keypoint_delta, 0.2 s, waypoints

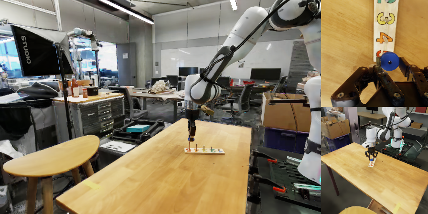R 168 359 845, -1 100 0, -5 0 -100, 37. Camera 445, 0 21 98, 100 0 0

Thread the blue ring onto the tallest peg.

R496504502501500463505500537
